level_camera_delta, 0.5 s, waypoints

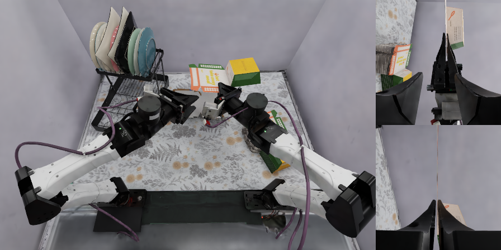R 102 517 476, -63 4 78, 13 -98 16, 2. L 4 505 393, 56 22 80, 19 -97 14, 46. Camera 849, -2 86 52, 100 2 0

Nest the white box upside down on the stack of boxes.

R500494496502501499498 L502485503500499495499
